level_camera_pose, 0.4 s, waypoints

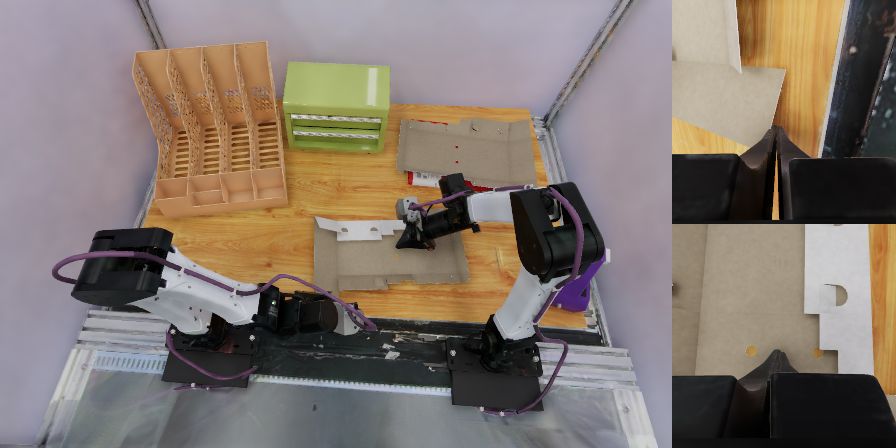R 161 874 445, -84 54 -4, -5 0 100, 0. L -38 874 302, 48 72 49, 3 55 -84, 0. Camera 895, 0 87 50, 100 0 0
R540718361416554496495500600000 L491719326548572549503555416000

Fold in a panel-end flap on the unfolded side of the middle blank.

R541721361419558496496502600000 L499707337551573546502553415000
